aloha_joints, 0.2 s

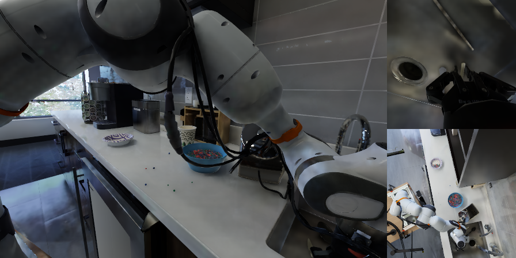R joints -47 58 -15 -78 30 135 -93, 392 -616 14, 13 4 -99, -27 96 0, 28. Camera -8 -443 433, 86 45 -23, 47 -88 3
[-0.827, 1.014, -0.268, -1.367, 0.518, 2.352, -1.626, 0.32]

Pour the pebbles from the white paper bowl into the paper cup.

[-0.830, 1.018, -0.264, -1.363, 0.520, 2.357, -1.631, 0.32]
